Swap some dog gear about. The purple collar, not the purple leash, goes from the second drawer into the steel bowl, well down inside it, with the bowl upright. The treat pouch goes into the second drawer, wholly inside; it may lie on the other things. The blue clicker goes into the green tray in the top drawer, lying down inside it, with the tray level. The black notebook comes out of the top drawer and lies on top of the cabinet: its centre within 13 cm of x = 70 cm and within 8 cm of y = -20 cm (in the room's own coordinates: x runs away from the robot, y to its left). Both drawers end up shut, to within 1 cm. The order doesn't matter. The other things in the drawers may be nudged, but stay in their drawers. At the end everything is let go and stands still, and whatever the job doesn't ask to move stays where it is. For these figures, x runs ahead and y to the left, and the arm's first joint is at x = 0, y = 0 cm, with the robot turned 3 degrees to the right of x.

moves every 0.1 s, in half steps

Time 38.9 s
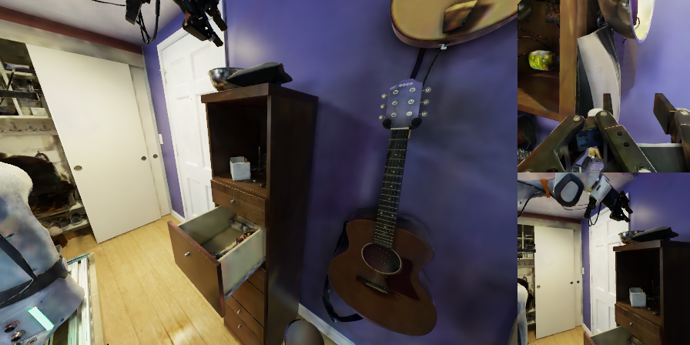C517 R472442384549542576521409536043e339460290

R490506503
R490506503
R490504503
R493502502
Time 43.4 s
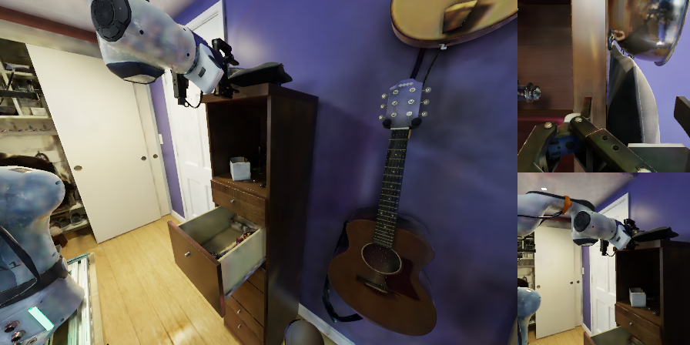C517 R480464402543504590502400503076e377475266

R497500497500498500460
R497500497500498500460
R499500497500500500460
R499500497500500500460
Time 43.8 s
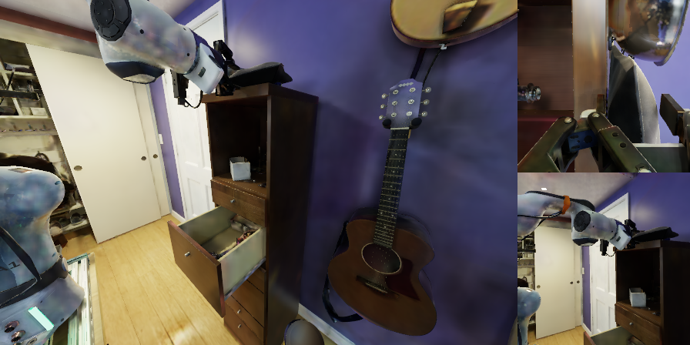C517 R480464401543504590502400503049e377475266

R498500499500500500460
R497502501500500500460
R497504501500500500465
R497502503500500500469
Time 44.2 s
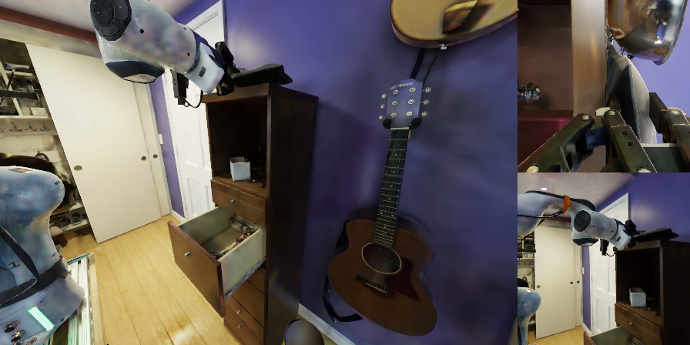C517 R480464401543504590502400503032e377476266

R497502503500500500469
R497500501500500500469
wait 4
R498494493495500490490
R497488484490500480490
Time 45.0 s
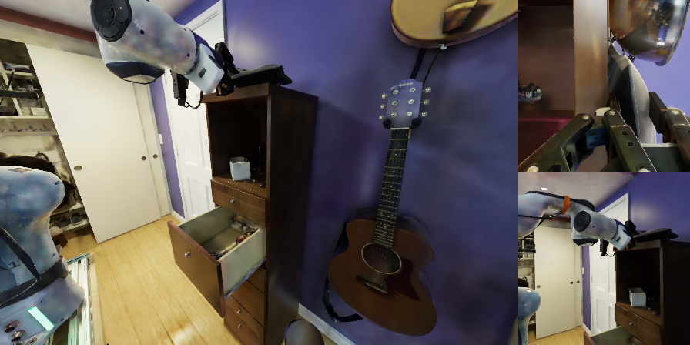C517 R480465401543504590501400504032e376476266

R497484467487500476490
R497480450489500477490
R483476430493502485490
R470476417496502492490
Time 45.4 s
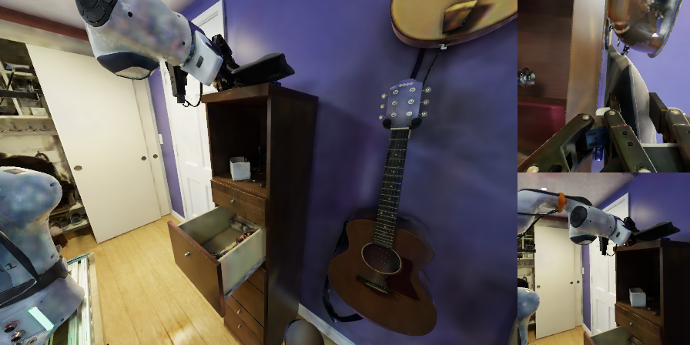C517 R481462395544504590493401508032e370476264

R464480430
R450482433498504499490
R438482435499506504490
R434484440498508506490
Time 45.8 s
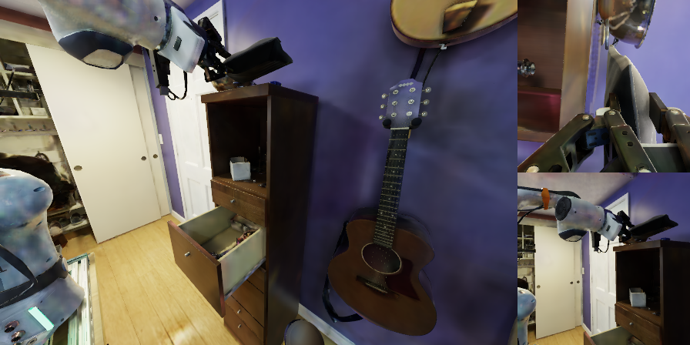C517 R475457384547503588493401507032e356477262

R422488444497510509490
R415492448495514513490
R407494452492516516490
R428502464493514514490
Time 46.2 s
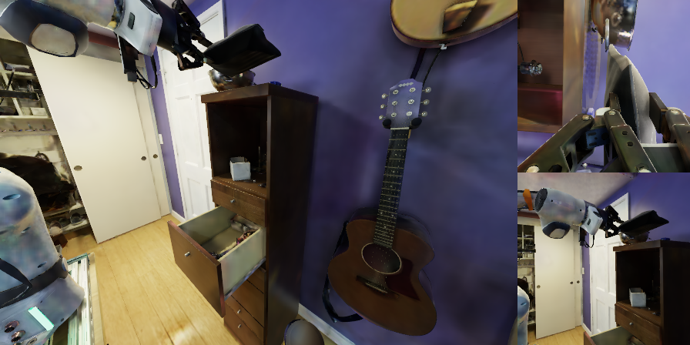C517 R464454377552507585499400508032e337478266

R435532474486514516490
R439560487480514520490
R443572494479514524490
R453586500475512523490
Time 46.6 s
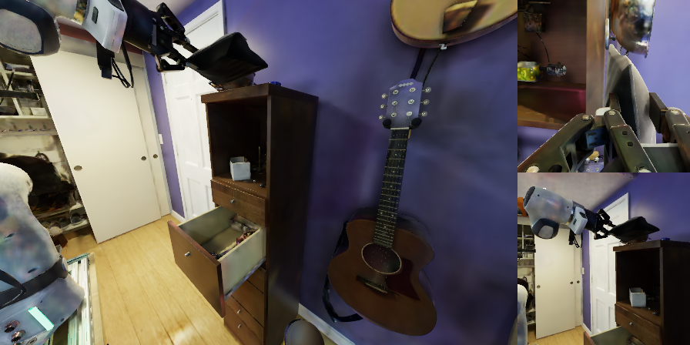C517 R454459377555519582509402516032e321479274

R466596507475512523490
R475604510473510522490
R483584507479508518490
R485582507479508518490
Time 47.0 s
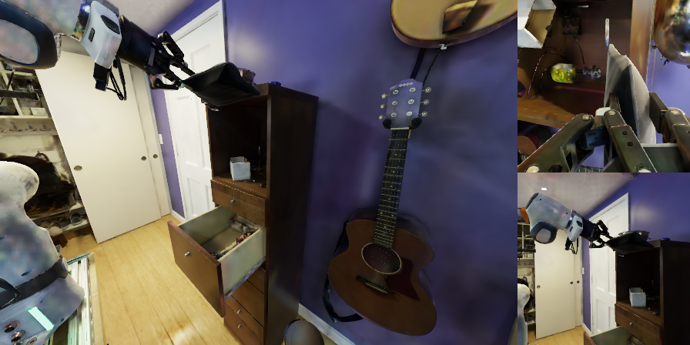C517 R450472379554533577519406527032e313479281

R484584509476510519490
R483594513474510520490
R489578507477510517490
R494582506477512517490
